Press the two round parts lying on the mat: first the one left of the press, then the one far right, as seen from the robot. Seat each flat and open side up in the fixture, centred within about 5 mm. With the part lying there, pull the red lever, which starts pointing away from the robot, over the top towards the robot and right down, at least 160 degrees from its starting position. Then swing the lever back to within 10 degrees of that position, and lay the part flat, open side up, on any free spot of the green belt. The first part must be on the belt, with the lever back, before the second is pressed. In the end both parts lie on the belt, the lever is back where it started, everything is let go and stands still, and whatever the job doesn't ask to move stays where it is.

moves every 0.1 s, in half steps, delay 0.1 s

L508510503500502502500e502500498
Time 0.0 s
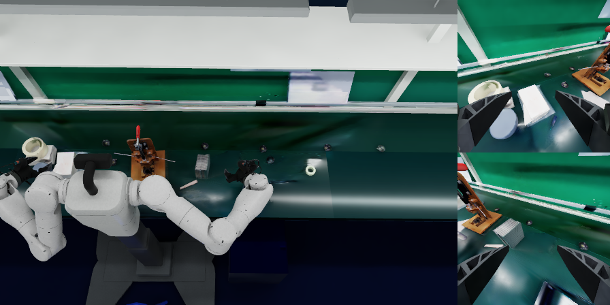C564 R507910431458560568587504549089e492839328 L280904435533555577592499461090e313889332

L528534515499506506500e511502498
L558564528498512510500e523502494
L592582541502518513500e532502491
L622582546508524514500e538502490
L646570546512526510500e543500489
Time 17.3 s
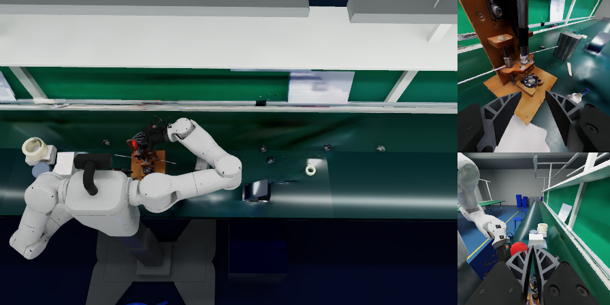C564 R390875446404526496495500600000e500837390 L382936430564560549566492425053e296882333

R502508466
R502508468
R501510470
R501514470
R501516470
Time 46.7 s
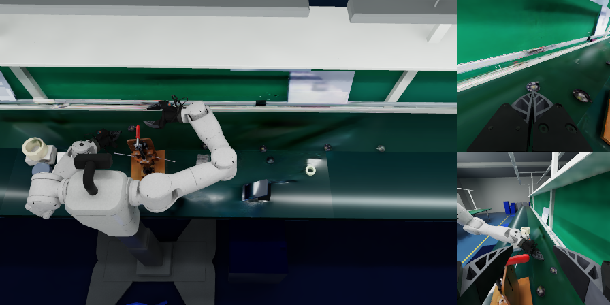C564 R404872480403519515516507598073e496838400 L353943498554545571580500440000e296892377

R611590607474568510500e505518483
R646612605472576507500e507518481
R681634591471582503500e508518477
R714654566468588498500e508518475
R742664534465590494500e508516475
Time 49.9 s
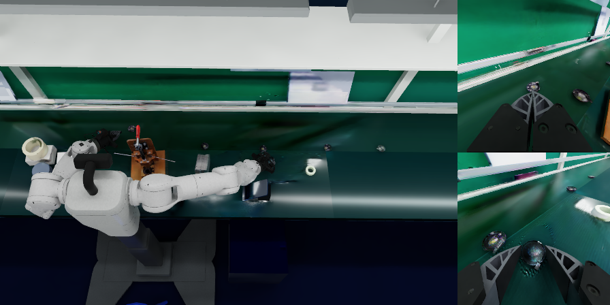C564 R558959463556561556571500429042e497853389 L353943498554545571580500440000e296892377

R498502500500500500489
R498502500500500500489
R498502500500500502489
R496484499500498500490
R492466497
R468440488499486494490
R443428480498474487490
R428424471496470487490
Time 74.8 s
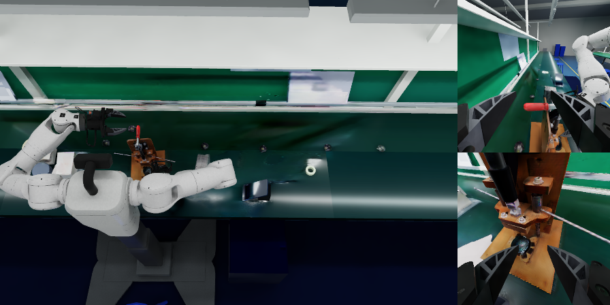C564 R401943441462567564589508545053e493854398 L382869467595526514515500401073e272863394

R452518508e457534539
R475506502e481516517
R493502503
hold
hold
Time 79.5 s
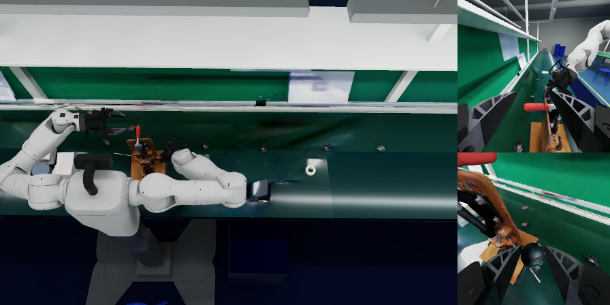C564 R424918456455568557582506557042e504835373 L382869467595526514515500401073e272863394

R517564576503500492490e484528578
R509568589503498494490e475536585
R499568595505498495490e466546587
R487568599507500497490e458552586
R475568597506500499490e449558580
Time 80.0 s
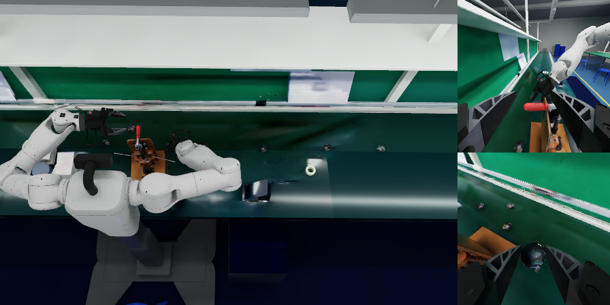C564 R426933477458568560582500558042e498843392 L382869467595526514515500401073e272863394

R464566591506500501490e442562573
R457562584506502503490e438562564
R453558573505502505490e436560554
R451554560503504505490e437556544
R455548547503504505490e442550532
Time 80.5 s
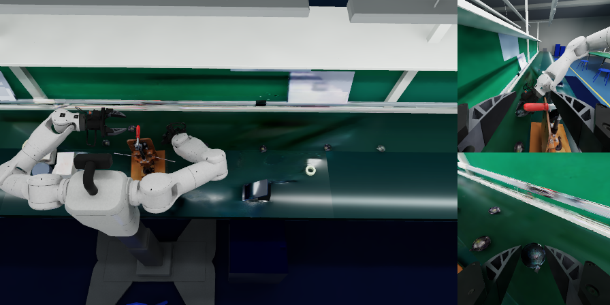C564 R417948499457564564582498557042e484857409 L382869467595526514515500401073e272863394

R460538534503504505490e449542524
R470532521e463530516
R480520513e476520508
R491508505e489510502
R500504500
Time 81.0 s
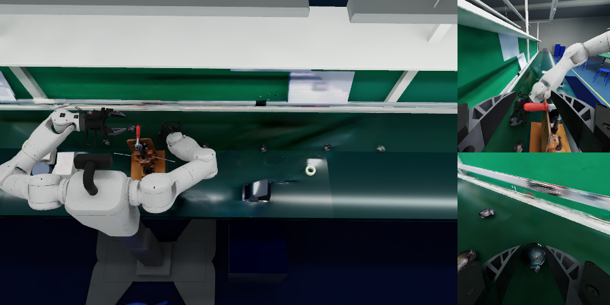C564 R409955506457562566584499555042e475865414 L382869467595526514515500401073e272863394

R500504498
R500504498
R500504498
R500504498
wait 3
R500510500
R500518500
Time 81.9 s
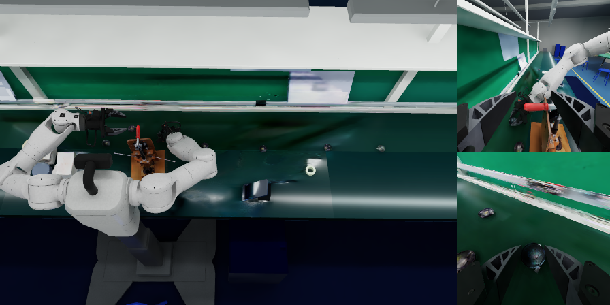C564 R409955506457562566584499555042e474865414 L382869467595526514515500401073e272863394

R498516498
R500510498
R500504498500500502519
R500502498500500502519
R500502500500500500514
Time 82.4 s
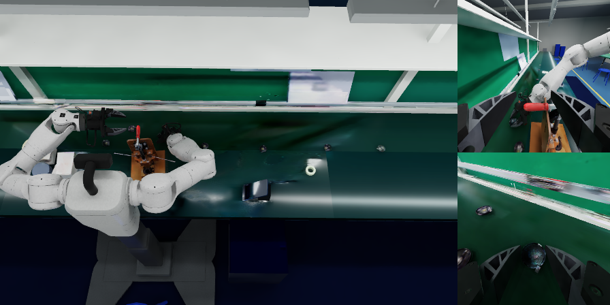C564 R409958506457562566584500555052e473867414 L382869467595526514515500401073e272863394

hold
hold
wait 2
R500484498
R502468498
R510444490
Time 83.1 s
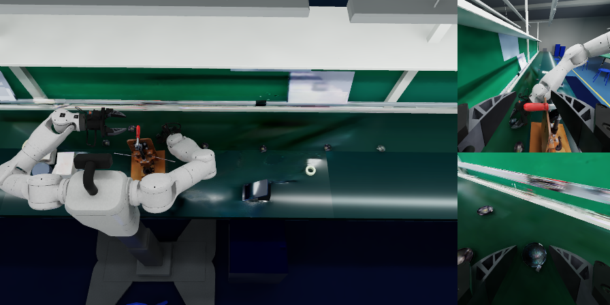C564 R409957505457562566584500555059e474866413 L382869467595526514515500401073e272863394

R516430480
R516436480
R513450486
R507474493
R502488500
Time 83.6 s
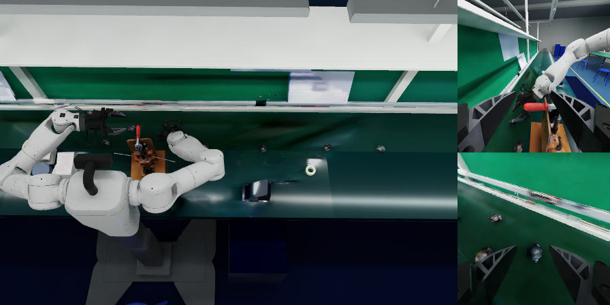C564 R412944501457562566584500555059e483859409 L382869467595526514515500401073e272863394

R500496500
hold
hold
hold
hold
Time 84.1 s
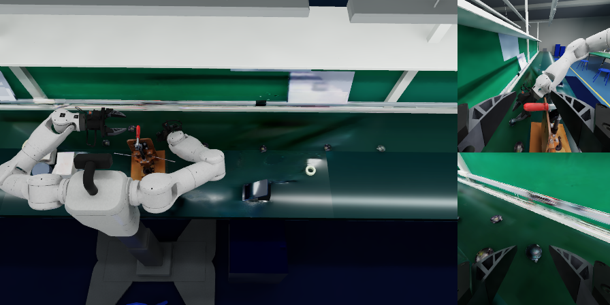C564 R412943500457562566584500555059e483859409 L382869467595526514515500401073e272863394

hold
hold
hold
hold
hold
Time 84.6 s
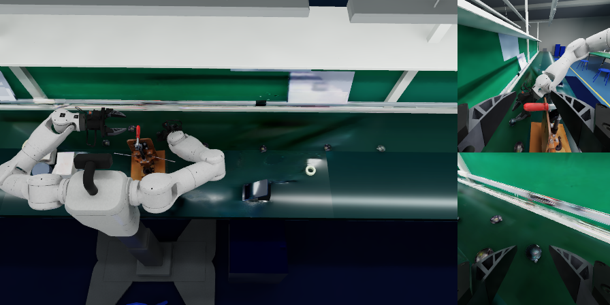C564 R412943501457562566584500555059e483858409 L382869467595526514515500401073e272863394

hold
hold
hold
hold
hold
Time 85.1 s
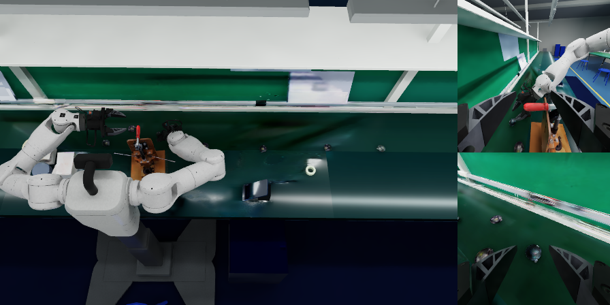C564 R412943501457562566584500555059e483858409 L382869467595526514515500401073e272863394

done
